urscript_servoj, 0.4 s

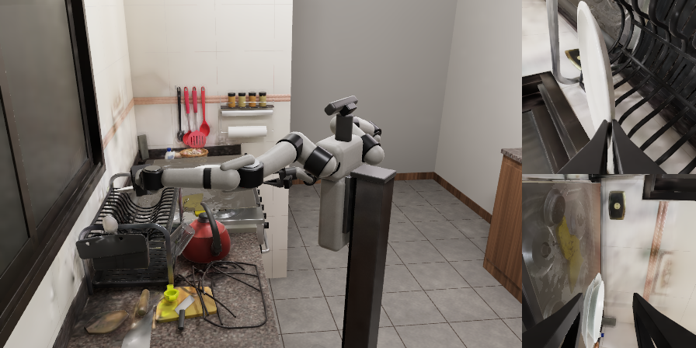R joints -27 77 -74 -147 -54 27 12, 403 -32 170, 76 63 -14, 10 11 99, 40. L joints -28 81 -7 -61 -7 -66 -36, 523 521 275, 73 -38 -58, -51 27 -82, 3. Torso joints 693. Base. Camera -713 1470 870, 57 -75 -34, -80 -60 0
servoj([-0.4785, 1.3402, -1.2989, -2.5655, -0.9436, 0.4672, 0.2154]) # right
rq_move(142) # right
servoj([-0.4939, 1.4145, -0.1176, -1.0703, -0.1301, -1.1448, -0.6305]) # left
rq_move(245) # left
set_torso([0.693])
set_base([0.000, 0.000, 0.0000])

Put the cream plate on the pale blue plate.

rq_move(143) # right
servoj([-0.5985, 1.4051, -0.1400, -1.0421, -0.0103, -1.1865, -0.8108]) # left
rq_move(255) # left
set_base([0.000, 0.000, 0.0001])
